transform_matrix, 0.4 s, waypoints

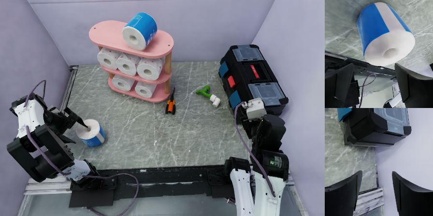R 153 -401 229, 80 -42 -43, -9 -79 61, 55. L 188 370 124, 13 -28 -95, 75 -60 28, 78. Camera -155 12 860, 53 -3 -85, -4 -100 1
right matrix: 0.598 -0.089 0.797 0.153 0.447 -0.788 -0.423 -0.401 0.666 0.609 -0.432 0.229; gripper: 0.055
left matrix: 0.647 0.751 0.129 0.188 0.751 -0.599 -0.280 0.370 -0.133 0.278 -0.951 0.124; gripper: 0.078

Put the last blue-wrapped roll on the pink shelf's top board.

right matrix: 0.597 -0.089 0.797 0.153 0.445 -0.790 -0.422 -0.401 0.667 0.607 -0.432 0.229
left matrix: 0.647 0.751 0.131 0.188 0.752 -0.601 -0.270 0.373 -0.124 0.273 -0.954 0.139; gripper: 0.084
